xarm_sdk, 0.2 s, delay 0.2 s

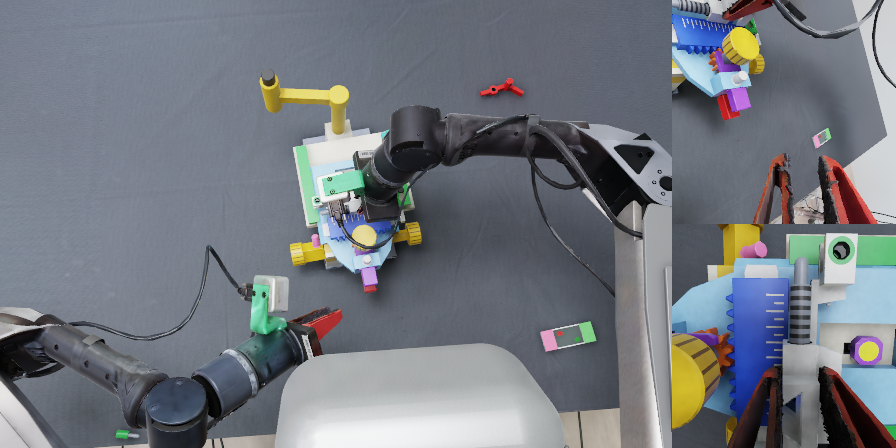R 439 -26 148, -3 26 -96, 100 8 -1, 18. L 253 46 259, 44 -73 -53, -26 -66 70, 19. Camera 169 47 1035, 26 -3 -97, -10 -99 0
right.set_servo_cartesian([438.7, -25.5, 147.7, -179.6, -15.3, 94.5])
right.set_gripper_position(152)
left.set_servo_cartesian([252.7, 46.2, 259.1, 126.9, -28.7, 11.1])
left.set_gripper_position(161)

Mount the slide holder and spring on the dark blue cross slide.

right.set_servo_cartesian([442.2, -24.7, 148.2, -180.4, -15.4, 94.3])
right.set_gripper_position(0)
left.set_servo_cartesian([252.6, 46.0, 259.2, 126.9, -28.8, 11.0])
left.set_gripper_position(151)
